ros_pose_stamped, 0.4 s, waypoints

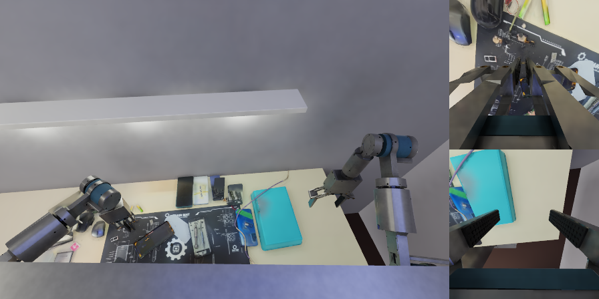R 414 -387 191, -1 -1 -100, 1 -100 1, 92. L 371 382 44, 0 -1 -100, 44 -90 1, 10. Base. Camera 55 0 958, 64 -1 -77, 1 -100 2
right_pose: {position: {x: 0.4139, y: -0.3872, z: 0.1915}, orientation: {x: 1.000, y: 0.004, z: -0.003, w: 0.006}}
right_gripper: {position: 0.0922}
left_pose: {position: {x: 0.3709, y: 0.3815, z: 0.0444}, orientation: {x: 0.974, y: 0.228, z: 0.001, w: 0.004}}
left_gripper: {position: 0.0098}
base: {forward: 0.0000, left: 0.0000, turn_left: 0.000}

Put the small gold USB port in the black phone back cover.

right_pose: {position: {x: 0.4138, y: -0.3873, z: 0.1915}, orientation: {x: 1.000, y: 0.004, z: -0.004, w: 0.007}}
left_pose: {position: {x: 0.3602, y: 0.3465, z: 0.0417}, orientation: {x: 0.970, y: 0.242, z: 0.000, w: 0.003}}
left_gripper: {position: 0.0044}
